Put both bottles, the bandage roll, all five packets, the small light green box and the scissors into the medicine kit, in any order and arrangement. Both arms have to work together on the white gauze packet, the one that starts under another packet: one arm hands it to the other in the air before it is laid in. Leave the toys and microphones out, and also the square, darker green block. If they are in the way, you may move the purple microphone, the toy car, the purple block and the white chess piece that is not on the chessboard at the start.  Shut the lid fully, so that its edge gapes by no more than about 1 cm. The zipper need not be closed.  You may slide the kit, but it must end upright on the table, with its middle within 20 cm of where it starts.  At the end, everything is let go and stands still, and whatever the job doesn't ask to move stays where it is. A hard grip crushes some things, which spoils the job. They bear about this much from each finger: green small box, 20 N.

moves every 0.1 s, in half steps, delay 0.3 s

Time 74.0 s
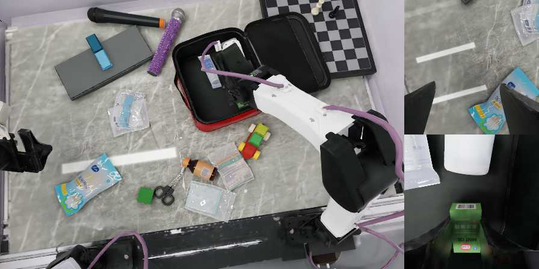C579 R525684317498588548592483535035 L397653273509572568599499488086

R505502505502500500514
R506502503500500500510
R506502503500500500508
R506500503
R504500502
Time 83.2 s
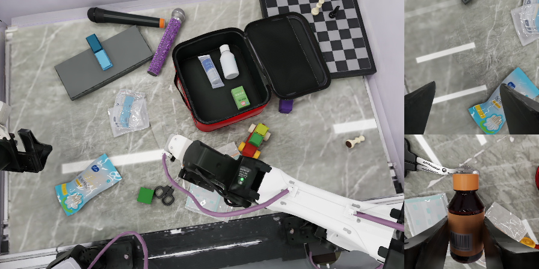C579 R497675259451585520539501592042 L397653273509572568599499488086

R491474507505502507490
R498492504
R502504500
R502508500
R502508500
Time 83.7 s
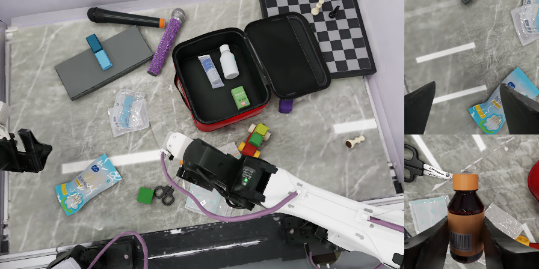C579 R496669259448583522539500592042 L397653273509572568599499488086

R502506500
R502506500
R502506500
R502506500
R502506498
R502506498
R502506498
R500478534496510499490
R499450570492522501490
R495424604490532503490
R494410626487538504490
R500432609486532502490
R505458585480526497490
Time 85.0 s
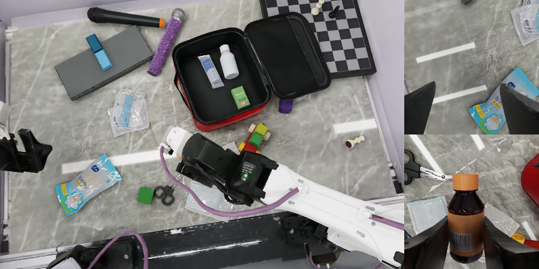C579 R495666265449583524544500590042 L397653273509572568599499488086

R509478570478522495490
R507490541480514495490
R506490547484516498490
R505490555484518500490
R500486577486522502490
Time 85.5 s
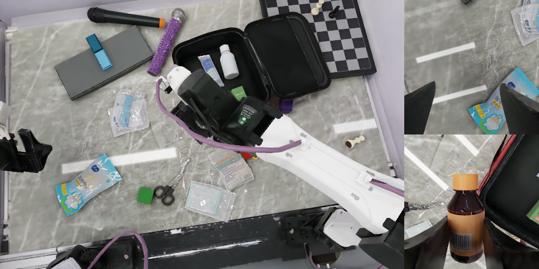C579 R494653287453582533562504578042 L397653273509572568599499488086

R502490563488516502490
R504498561488516502490
R504500561486516502490
R498498576485520504490
R500500563488516502490
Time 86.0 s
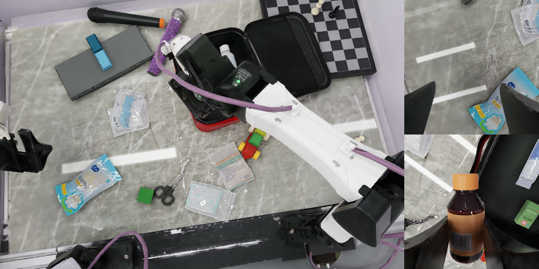C579 R494651300458584534572508569042 L397653273509572568599499488086

R506502561488518502490
R506502559486518502490
R500498577487520504490
R504500561488516502490
R512512550488516502490
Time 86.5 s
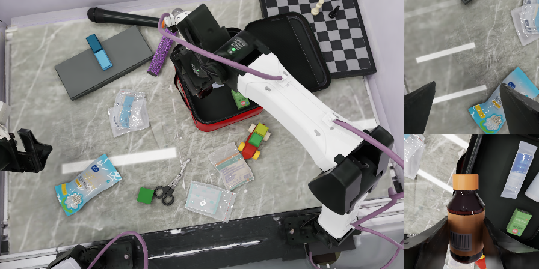C579 R493652314461585535579511561042 L397653273509572568599499488086

R514518536486516502490
R508528535488514502490
R505540539490512503490
R509568525490508501490
R511584511490504499490
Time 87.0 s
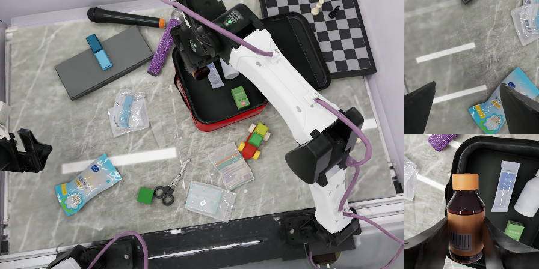C579 R492652327463585537585514551042 L397653273509572568599499488086

R505580507494502501490
R501578506
R496562514503500506490
R494554517505500509490
R494532517507500509490
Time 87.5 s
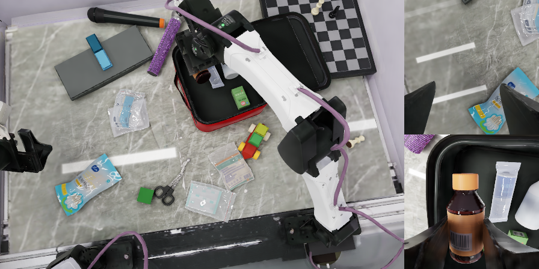C579 R494667329468589533587514547042 L397653273509572568599499488086

R493524519507500509490
R496522516505500509490
R498522512503500506490
R501522508501500506490
R501522506
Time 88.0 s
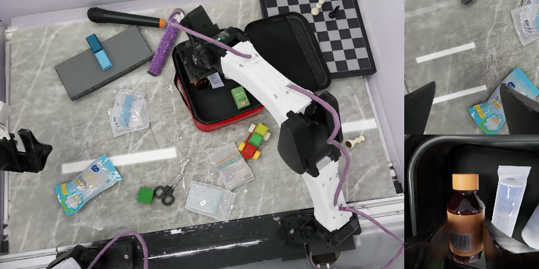C579 R494678329467588534587515547042 L397653273509572568599499488086

R501522506
R501522506
R503524506
R503524504
R506522503
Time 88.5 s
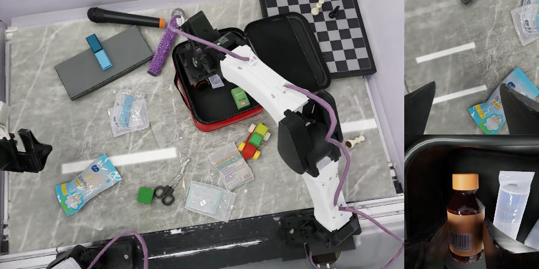C579 R493681330466587535587515547042 L397653273509572568599499488086

R506520501
R506518501496500501514
R506518501496500501509
R506516501496500501507
R508518499
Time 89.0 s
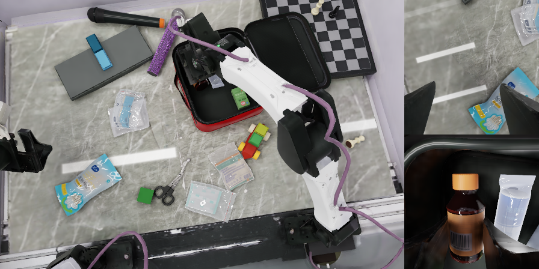C579 R493682330465587536587515547043 L397653273509572568599499488086

R508518497
R509518495
R505516495
R505512495
R502510496
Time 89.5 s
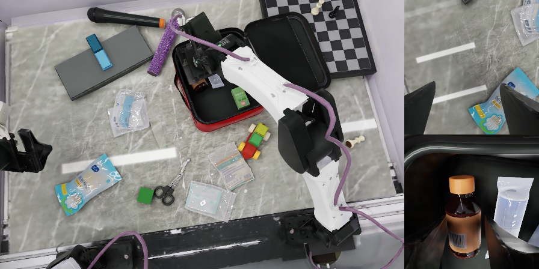C579 R493683331464586536587516547051 L397653273509572568599499488086

R502504498
hold
hold
hold
hold
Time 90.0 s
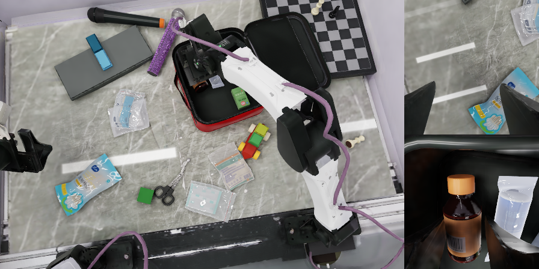C579 R493685331464587535587517547051 L397653273509572568599499488086

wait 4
R502460500
R502424500
R500386500
R495360505
R498354498503500504500
R503358490504500502500
R502388466502488500500
R501410448501478496500
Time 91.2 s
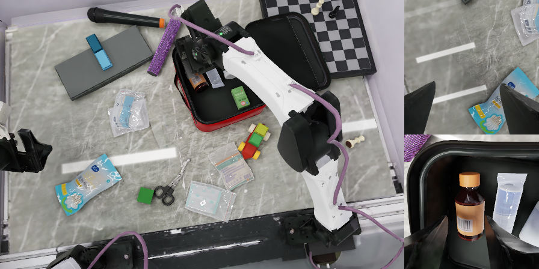C579 R492672332464587535587517547051 L397653273509572568599499488086

R494446425499462494500
R485446411502450496500
R472440402508440501500
R467438395509436505500
R465440399513434508500
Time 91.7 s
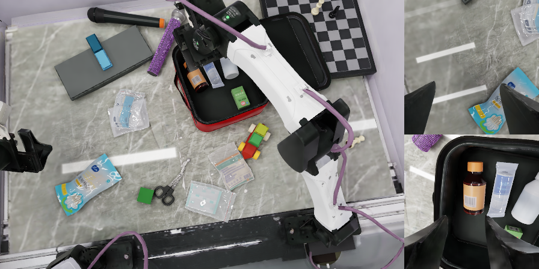C579 R494660328465588531584515552051 L397653273509572568599499488086

R464446405513434510500
R463454409515434510500
R461456412515434512500
R461460410515434512495
R461462410514434514495
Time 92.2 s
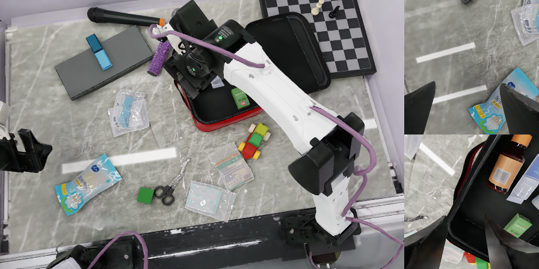C579 R491657309460590517562513577051 L397653273509572568599499488086

R463466413514434514500
R463472413514434514500
R465478415514434514500
R465484413512434514500
R467490413510434513500
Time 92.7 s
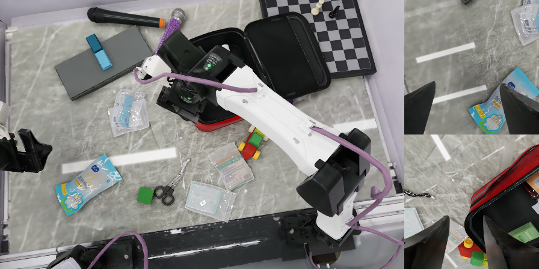C579 R487658293458591503531511595046 L397653273509572568599499488086

R467494415510434515500
R468500417510434515500
R468502417510434515500
R466504419508434515500
R466504417508434515500
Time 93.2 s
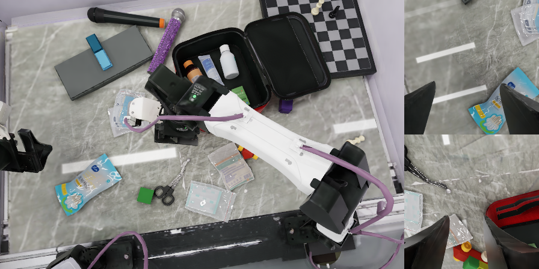C579 R484663278460591490495509600046 L397653273509572568599499488086

R466508417506436515500
R471514416506436513500
R472514420504438513495
R475514426502444512495
R478512437501452510500
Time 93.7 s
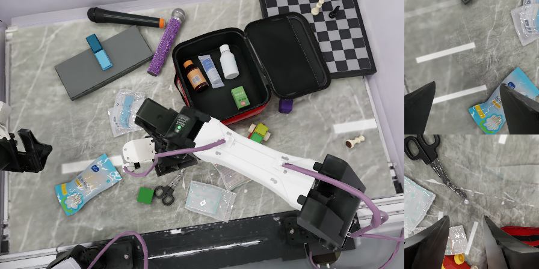C579 R481670264466592479460506591046 L397653273509572568599499488086

R484508456499466510500
R485508460497472508500
R487512462497476506500
R489514458496476503500
R489516458496476503500
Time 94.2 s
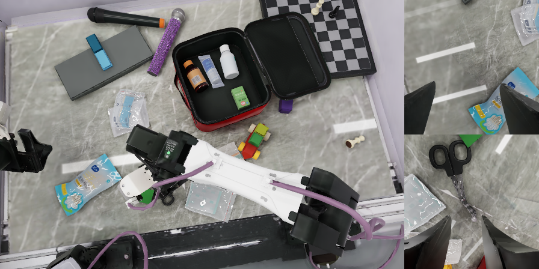C579 R478673254470592474436501577042 L397653273509572568599499488086

R491516459496478501500
R493514463496480501500
R493512463494482501500
R494512465494482501500
R496508471494486503500
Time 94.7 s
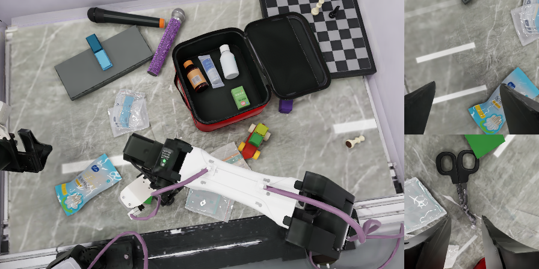C579 R477675251473592472429500570042 L397653273509572568599499488086

R497504475494490503500
R497502477494492503500
R497500477494494503500
R497500477494494503500
R497500479494494503500
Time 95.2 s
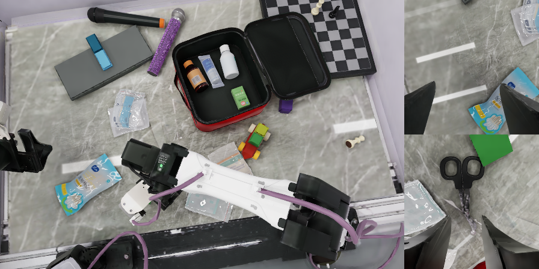C579 R477677249475592471425500566042 L397653273509572568599499488086

R496498485496496501500
R497496494
R498496498
R498496500
R500496502
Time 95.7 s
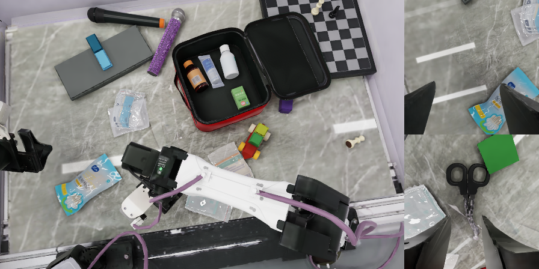C579 R476677246475591468423502564042 L397653273509572568599499488086

R500496502
R498496502
R498496502
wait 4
R498522502500498502500
R498548502500494502500
R496568501500494500500
R500588498500494498500
R504582499
R504564499
R500538500
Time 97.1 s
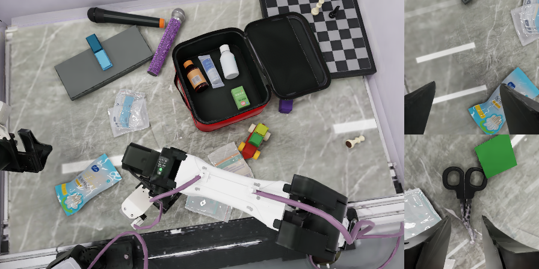C579 R475681246474591468422500563042 L397653273509572568599499488086

R498524500
R504522499
R508522497
R511522495498498498494
R511522495499498496494
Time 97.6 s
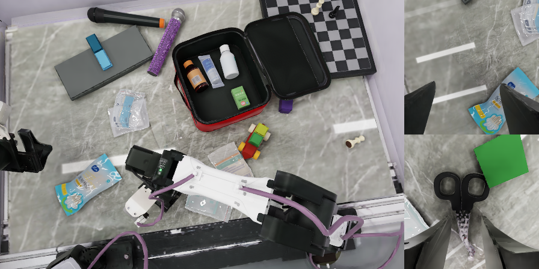C579 R475688246474591467422500562042 L397653273509572568599499488086

R511520495499498496488
R506514499498498498488
R504510499498500498488
R506510497498500498488
R508508497499500496488
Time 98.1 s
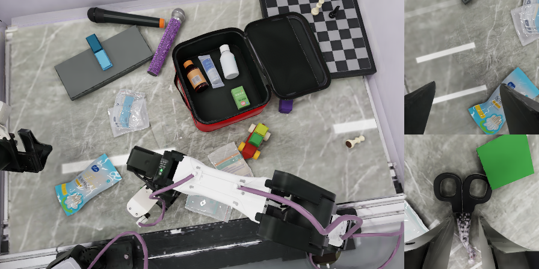C579 R475689246474591467421500561032 L397653273509572568599499488086

R508510497499500496488
R508508497499500496490
R508508497499500496494
R508508497499500496494
R510496497499500496494
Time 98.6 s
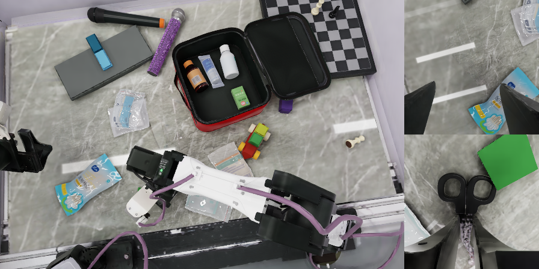C579 R474689246474591467421499561019 L397653273509572568599499488086

R512482500499500496504
R512458500
R512434502
R514402502
R507372505
R493378509503500508500
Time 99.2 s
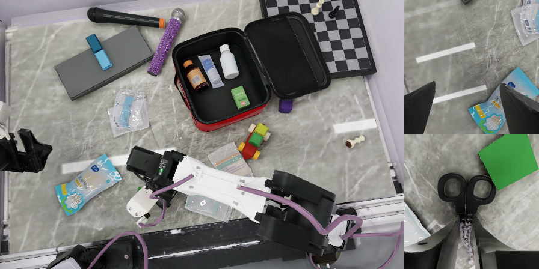C579 R475689246475591467420500561019 L397653273509572568599499488086

R487394510504500513500
R489418509504502515500
R489434509504502513500
R485438510504502515500
R485438510506502515500
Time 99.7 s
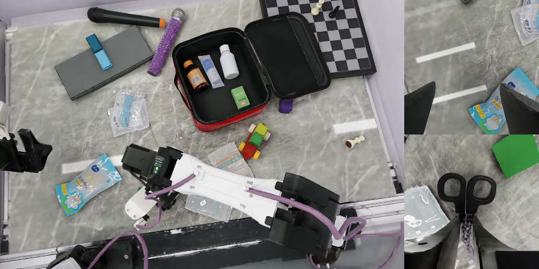C579 R478681245481592465420507560019 L397653273509572568599499488086

R482440512506502515500
R483452510504502513500
R489474509503502508500
R498500504
R504514501
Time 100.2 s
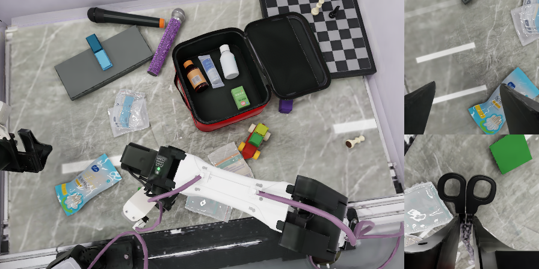C579 R477675245477591466420503560019 L397653273509572568599499488086

R504514499
R504514499
R504514499
R504514499
R506514499
R506514499
R504512499
R502508500
R500506500
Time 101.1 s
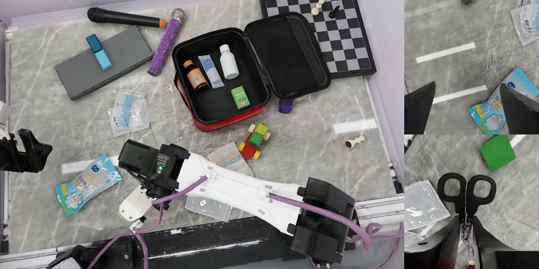C579 R476672246474591467420499561019 L397653273509572568599499488086

R500506500
R500506500
R500506500
hold
hold
hold
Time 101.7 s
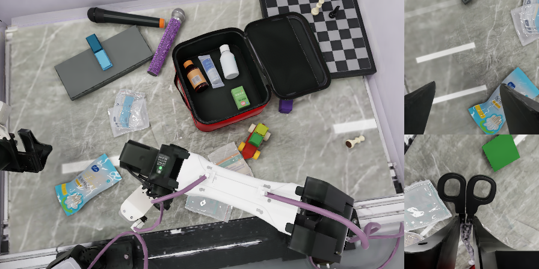C579 R477673246475591467420501561019 L397653273509572568599499488086

hold
R504454515500502500500
R513410528500504500500
R526386562500508502500
R541378586502508502500
R557412590500506500500
R564442581
R558462570498496498500
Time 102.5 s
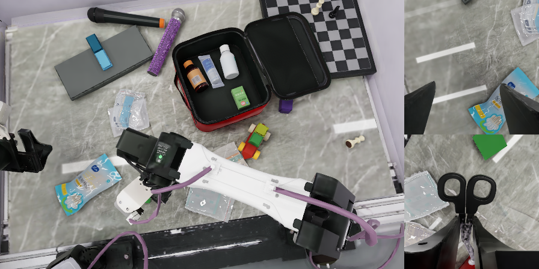C579 R477664252473591468423500564019 L397653273509572568599499488086

R539472541498492498500
R532478547500492500500
R534484553500494502500
R538486565
R531484556
